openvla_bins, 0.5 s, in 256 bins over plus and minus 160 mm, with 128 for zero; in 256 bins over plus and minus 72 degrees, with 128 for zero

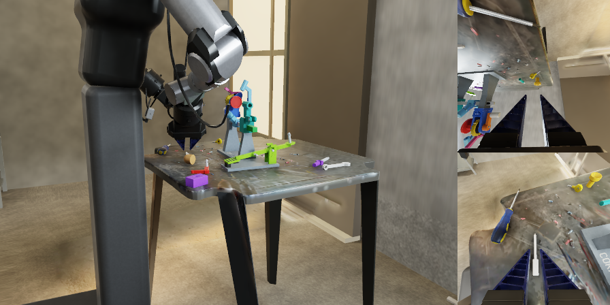R -143 -18 1420, -12 54 83, 98 -4 17, 21. L -155 -133 1597, 67 68 28, -21 -19 96, 29. Camera 325, 0 -98 -22

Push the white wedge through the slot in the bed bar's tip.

126 135 139 128 128 128 54 128 128 128 128 128 128 72
